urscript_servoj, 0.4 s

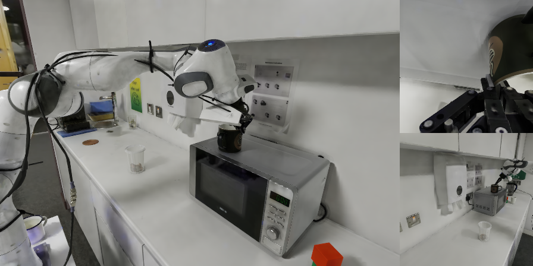R joints -9 25 -30 -72 41 117 -59, 711 -339 340, 57 8 -81, -22 97 -6, 7. Camera 107 -793 577, 63 71 -32, 75 -66 2
servoj([-0.1607, 0.4332, -0.5288, -1.2550, 0.7073, 2.0399, -1.0289])
rq_move(235)

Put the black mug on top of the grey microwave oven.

servoj([-0.1731, 0.4509, -0.5098, -1.2481, 0.7570, 2.0681, -1.0373])
rq_move(255)
